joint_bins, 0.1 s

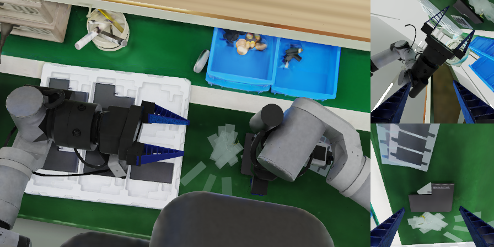R joints -37 -38 53 -111 -45 89 66, 264 -105 36, 0 1 -100, -100 -1 0, 102. L joints -7 25 -7 -75 119 87 -17, 257 52 168, 0 -100 0, 78 0 -62, 79. Camera 137 26 1137, 15 2 -99, 16 -99 0

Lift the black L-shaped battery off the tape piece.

128 128 129 129 129 127 128 255 128 128 128 128 128 128 128 198
